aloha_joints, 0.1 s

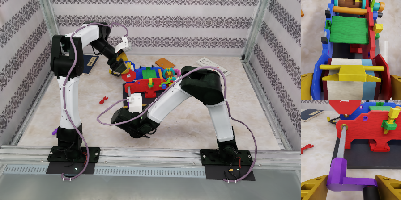R joints 85 112 57 2 69 50, 191 71 86, 95 13 -29, 14 -99 1, 53. L joints -11 113 101 -68 43 66, 383 119 172, 1 -69 -73, -99 -13 11, 82. Camera -534 -14 820, 73 2 -69, 2 -100 0
[-0.186, 1.966, 1.765, -1.184, 0.757, 1.156, 0.89, 1.484, 1.960, 0.998, 0.043, 1.198, 0.874, 0.57]

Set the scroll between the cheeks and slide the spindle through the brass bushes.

[-0.182, 1.974, 1.749, -1.175, 0.754, 1.161, 0.45, 1.484, 1.960, 0.998, 0.043, 1.198, 0.874, 0.13]
